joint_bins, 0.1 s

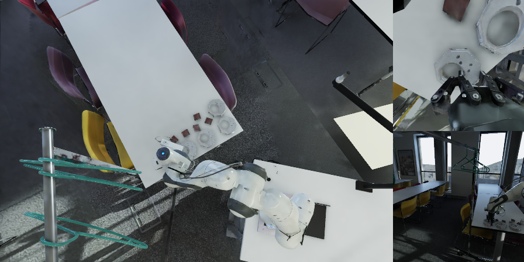R joints -18 45 5 -94 -3 138 -95, 666 -162 29, 0 1 -100, -99 13 0, 44. Camera 469 -36 1442, 6 -25 -97, -98 -22 0

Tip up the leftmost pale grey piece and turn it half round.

133 129 124 131 134 126 158 14
